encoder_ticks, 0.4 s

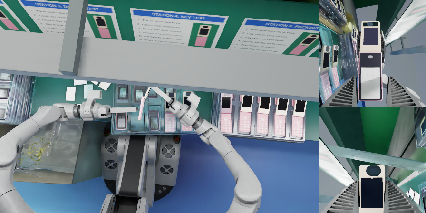R joints -13 -62 -117 -86 147 -12 53, 603 -81 210, 55 83 9, 18 -2 -98, 50. L joints 10 51 118 -74 -129 29 -64, 497 -5 194, 12 -99 4, -19 2 98, 61. Camera 346 -137 1328, 15 2 -99, 9 -100 0
1904,1340,720,1065,3721,1911,2652,50,2160,2624,3394,1202,579,2382,1319,61

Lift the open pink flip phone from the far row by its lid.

1904,1340,720,1065,3721,1911,2652,44,2180,2619,3368,1197,578,2386,1342,62
